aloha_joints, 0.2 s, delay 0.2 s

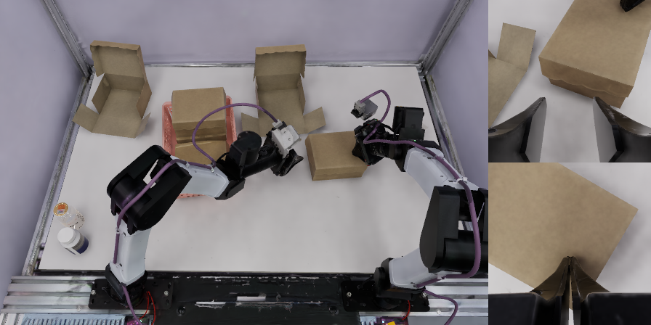R joints -6 85 50 -14 -29 -30, 363 -268 93, 60 44 -67, 59 -81 0, 2. L joints -45 115 57 45 13 9, 356 -102 100, 51 -84 -21, -86 -50 -9, 43. Camera -175 11 956, 50 2 -87, 1 -100 -2
[-0.792, 2.006, 0.997, 0.793, 0.228, 0.160, 0.49, -0.097, 1.492, 0.868, -0.248, -0.515, -0.526, 0.02]

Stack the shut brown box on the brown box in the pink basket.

[-0.818, 2.034, 1.063, 0.636, 0.079, -0.168, 0.02, -0.224, 1.483, 0.965, -0.455, -0.641, -0.525, 0.02]
